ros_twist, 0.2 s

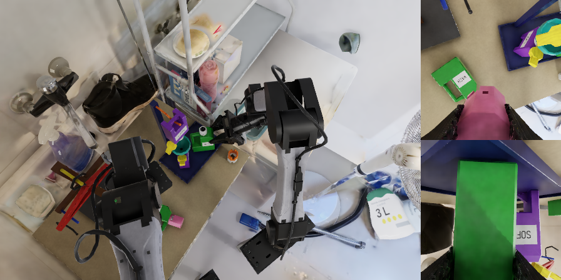R 367 -186 153, 36 77 -52, -90 44 4, 41. L 287 57 354, 38 -10 -92, 0 -99 11, 32. Camera 71 30 987, 32 -23 -92, -58 -81 0

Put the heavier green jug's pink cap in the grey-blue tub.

right_twist: {linear: {x: -0.002, y: 0.000, z: -0.001}, angular: {x: 0.01, y: -0.01, z: 0.00}}
right_gripper: {position: 0.000}
left_twist: {linear: {x: -0.002, y: 0.000, z: -0.004}, angular: {x: 0.00, y: 0.02, z: 0.00}}
left_gripper: {position: 0.000}
